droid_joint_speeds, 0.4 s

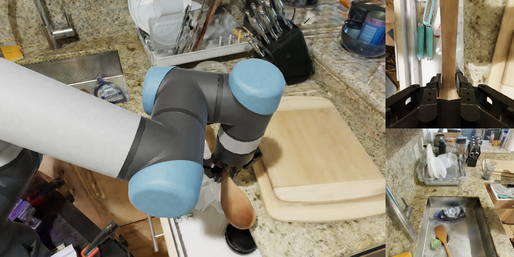R joints -239 -82 108 -112 -81 -112, 401 -335 277, 9 14 -99, 80 -60 -1, 25. Camera 78 -483 782, 56 41 -72, 59 -80 0

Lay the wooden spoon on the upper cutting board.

[0.23, 0.65, -0.92, 0.20, -0.14, 0.42, 1.00]
